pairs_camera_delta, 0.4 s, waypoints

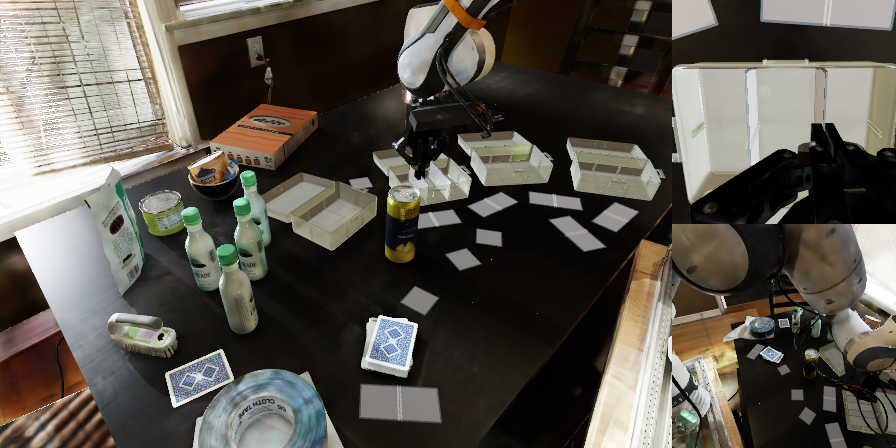R 191 -116 956, 6 82 57, -97 19 -17, 5. Camera 546, -3 -80 -60

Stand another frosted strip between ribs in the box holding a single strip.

position x=+0 y=+0 z=+0 rotation rx=+0.1 ry=-0.1 rz=-0.2 grip=+23
